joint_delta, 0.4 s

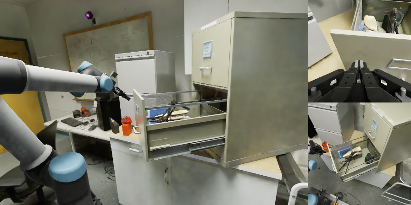R joints -171 -111 123 -139 -122 35, 429 73 388, 59 -45 -67, -60 -80 0, 1. Camera -228 -553 563, 81 53 -23, 54 -84 -6

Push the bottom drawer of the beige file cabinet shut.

R469518497465516469499
